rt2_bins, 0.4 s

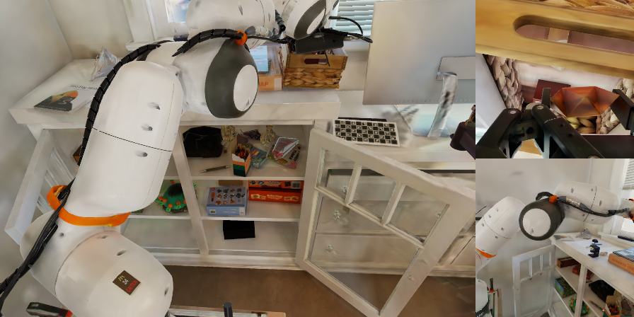R 811 -368 486, 58 -5 -81, -6 99 -10, 64. Camera -186 -253 853, 76 12 -64, 10 -99 -7

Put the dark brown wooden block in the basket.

0 132 127 118 129 130 127 185
